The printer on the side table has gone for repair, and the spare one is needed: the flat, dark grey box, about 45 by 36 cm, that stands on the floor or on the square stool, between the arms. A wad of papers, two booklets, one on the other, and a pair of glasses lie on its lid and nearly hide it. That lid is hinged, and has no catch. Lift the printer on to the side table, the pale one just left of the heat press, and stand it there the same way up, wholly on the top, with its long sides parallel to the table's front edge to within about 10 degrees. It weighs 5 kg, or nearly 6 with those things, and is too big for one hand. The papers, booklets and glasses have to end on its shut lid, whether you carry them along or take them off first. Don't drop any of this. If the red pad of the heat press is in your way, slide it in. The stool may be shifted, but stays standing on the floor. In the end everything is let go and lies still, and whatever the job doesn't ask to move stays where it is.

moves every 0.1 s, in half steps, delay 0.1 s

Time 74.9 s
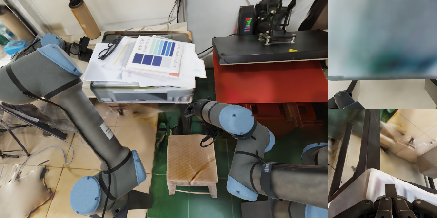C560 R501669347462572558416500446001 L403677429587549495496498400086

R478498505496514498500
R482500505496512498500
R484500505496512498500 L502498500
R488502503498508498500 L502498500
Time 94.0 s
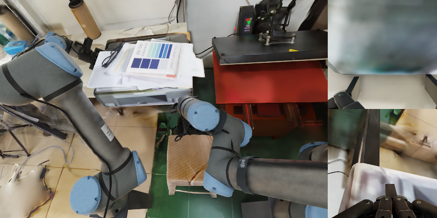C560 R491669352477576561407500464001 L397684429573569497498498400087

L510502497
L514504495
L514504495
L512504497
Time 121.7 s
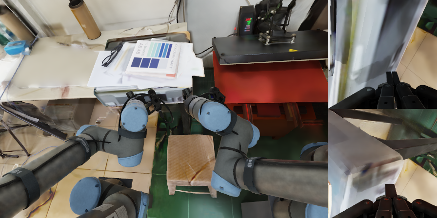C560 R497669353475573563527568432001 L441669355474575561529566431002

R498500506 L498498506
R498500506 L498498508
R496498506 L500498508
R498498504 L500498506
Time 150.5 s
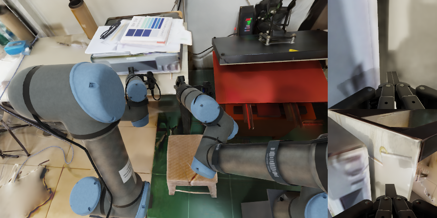C560 R487667372468560574498577436000 L428682405468560574498577436001

R502496494 L502506498
R502494494 L502506498
R502496494 L502506498
R502496496 L502506496
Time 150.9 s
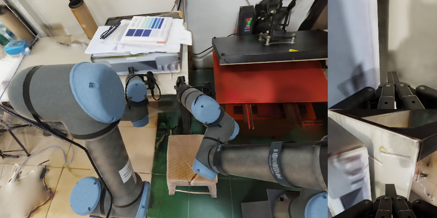C560 R488667371468560574498577436000 L428682405468560574498577436001

R502496494 L502506496
R502494494 L502506496
R502494494 L502506498
R502496496 L502506498
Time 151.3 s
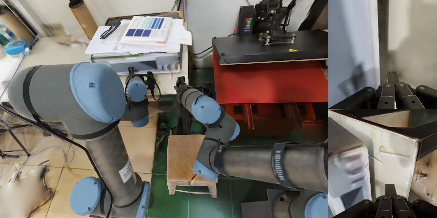C560 R488666370468560574498577436000 L428682405468560574498577436001

R502496494 L502506498
R502498496 L502506498
R502498498 L502506498
R500498500 L502506498
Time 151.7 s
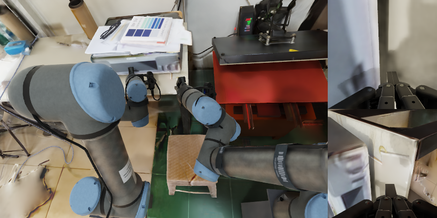C560 R488666370468560574498577436000 L428682405468560574498577436001

L502506498
L502506498
L502506498
L502506498
L502506498
L502506498
L502506498
L502506498
L502506498
L502506498
R500500502500496494500 L502506498
R502502504501494486500 L502506498
R502504508501486476500 L502506498
R503506510504484468500 L502506498
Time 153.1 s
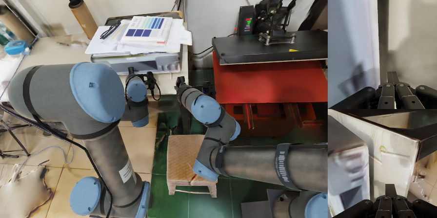C560 R488666370470561573503577437000 L428682405468560574498577436001

R503506514504480464500 L502506498
R503508514506482464500 L502506498
R501508516504482466500 L502506498
R501512516504482466500 L502506498
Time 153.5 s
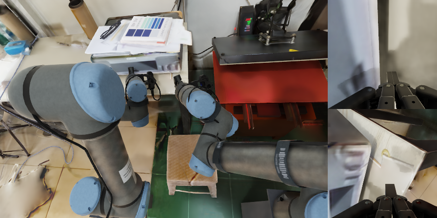C560 R488667372475565571527576440001 L428682405468560574498577436001

R503514516504480464500 L502506498
R503514516506480464500 L502506498
R503514518506480464500 L502506498
R501516520504482464500 L502506498
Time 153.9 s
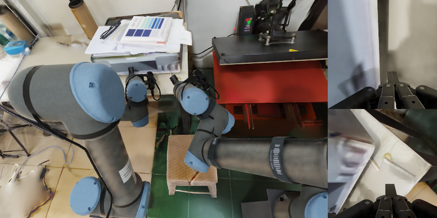C560 R488669375480568571550569448000 L428682405468560574498577436001

R501518520504482464500 L502506498
R501516520504482464500 L502506498
R501518520504482464500 L502506498
R503518522504482464500 L502506498
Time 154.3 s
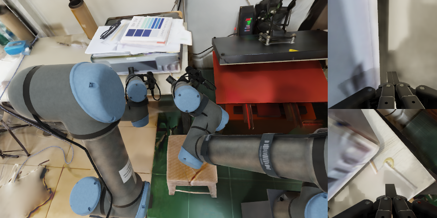C560 R488671378487569571569557456001 L428682405468560574498577436001

R501520524504482464500 L502506498
R501518524506480464500 L502506498
R500520526504480464500 L502506498
R500520526504480464500 L502506498
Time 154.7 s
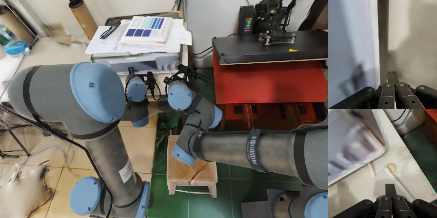C560 R488674382494569572585542467000 L428682405468560574498577436001

R500520530504482464500 L502506498
R498520528506482466500 L502506498
R501516520503488476500 L502506498
R501514518501490480500 L502506498
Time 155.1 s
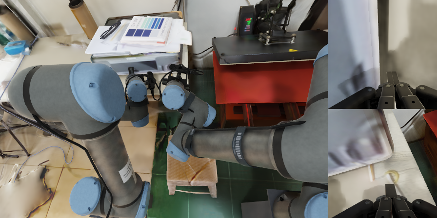C560 R487677387500567574595523479000 L428682405468560574498577436001

R501512520501492482500 L502506498
R501514524503490478500 L502506498
R501510518503492484500 L502506498
R501508516501494486500 L502506498
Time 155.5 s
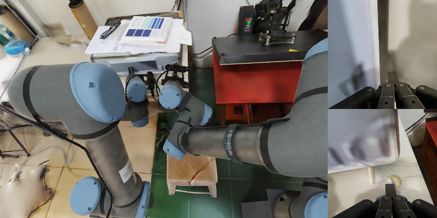C560 R487679390503566575598512485001 L428682405468560574498577436001

R499508516501494488500 L502506498
R499510518501494488500 L502506498
R501510516503494490500 L502506498
R501506512500496492500 L502506498
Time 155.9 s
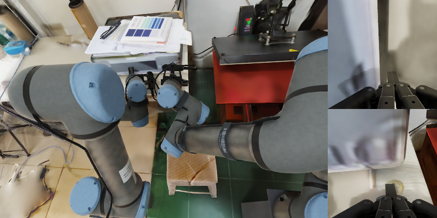C560 R487679393505565576599505489000 L428682405468560574498577436001

R501506510500498494500 L502506498
R501504512500498494500 L502506498
R501506512500498494500 L502506498
R501504512500498494500 L502506498
